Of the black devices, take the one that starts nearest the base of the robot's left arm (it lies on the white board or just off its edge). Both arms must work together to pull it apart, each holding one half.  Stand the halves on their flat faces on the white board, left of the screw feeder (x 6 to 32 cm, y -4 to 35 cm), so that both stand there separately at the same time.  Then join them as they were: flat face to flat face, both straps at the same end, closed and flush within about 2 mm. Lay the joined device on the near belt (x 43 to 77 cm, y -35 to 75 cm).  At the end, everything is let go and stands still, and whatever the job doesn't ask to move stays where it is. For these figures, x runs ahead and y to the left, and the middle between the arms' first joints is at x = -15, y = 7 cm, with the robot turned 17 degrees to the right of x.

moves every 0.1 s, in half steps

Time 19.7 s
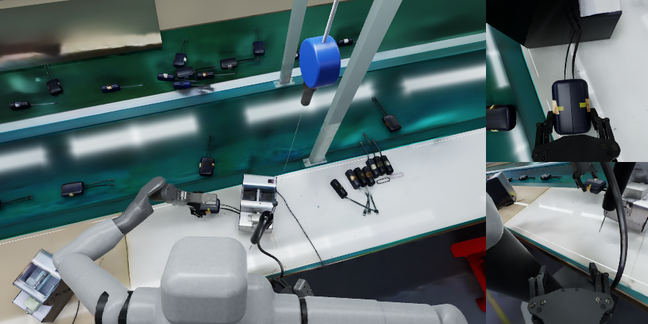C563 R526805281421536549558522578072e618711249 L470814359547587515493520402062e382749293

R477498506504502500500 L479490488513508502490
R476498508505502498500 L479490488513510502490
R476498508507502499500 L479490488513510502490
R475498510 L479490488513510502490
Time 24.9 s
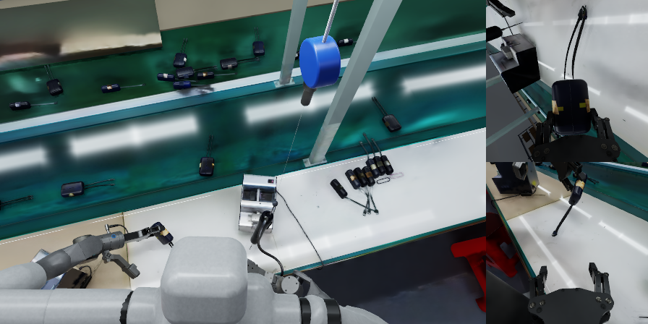C563 R487808297411537528531503595072e604748238 L431801330570561538437577492062e362698260

hold
R489498508498502504500e494512504
R463490533494512517500e478536514
R431480564487524531500e457566528
R399470582482528540500e436586549
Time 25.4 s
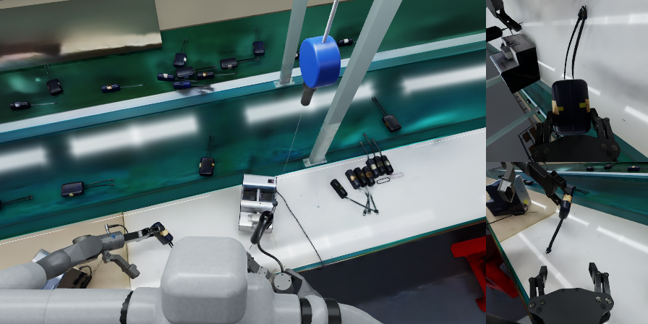C563 R478806306411526537542516589072e599756242 L431801330570561538437577492062e362698260

R380464585481526544500e422590571
R370464574480520539500e415580587
R374470556482510531500e416562592
R394474534487504522500e431540582
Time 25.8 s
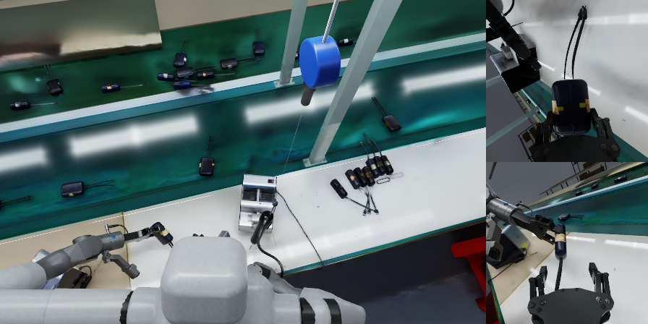C563 R453800320412509547546542578072e583770256 L431801330570561538437577492062e362698260

R432484520493500510500e456520554
R471492505e481508524
R493498501
hold
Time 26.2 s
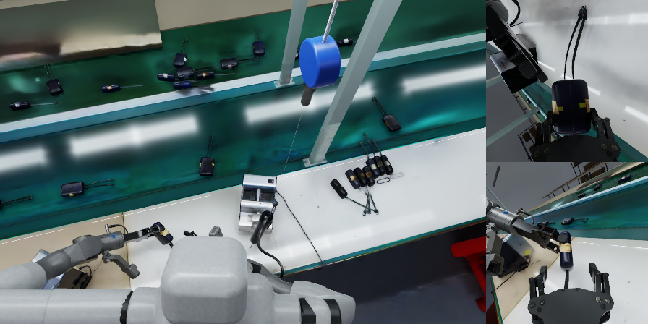C563 R447798321412507547545544578072e578773263 L431801330570561538437577492062e362698260

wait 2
R480500508
R462502519
R455500523499500502492
R463500520499500502492
